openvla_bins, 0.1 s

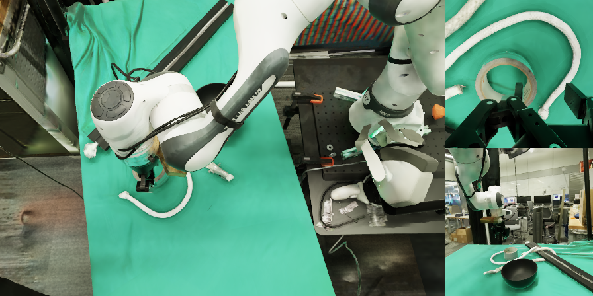R -171 64 824, 0 39 92, -1 92 -39, 47. Camera 890, 0 -42 -91

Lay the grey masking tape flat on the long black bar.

128 128 128 128 128 128 150
